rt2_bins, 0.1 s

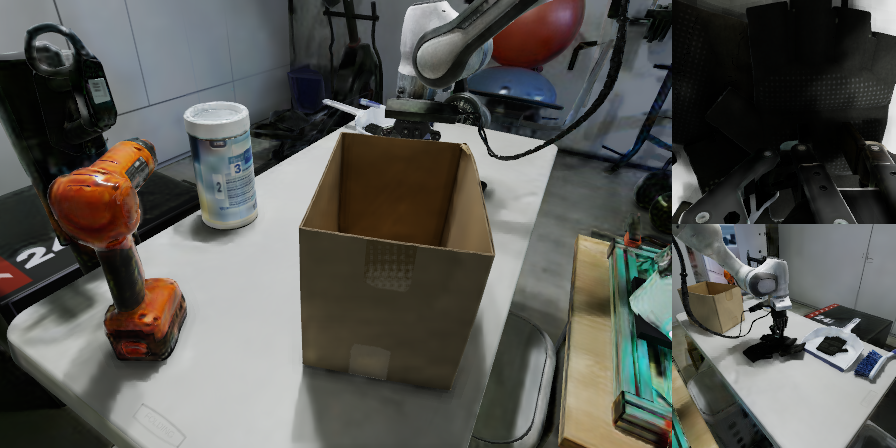R 571 -94 29, -1 -1 -100, 95 31 -1, 28. Camera 305 753 434, 39 -73 -56, -87 -49 3

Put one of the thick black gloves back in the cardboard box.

0 128 128 127 129 128 128 247
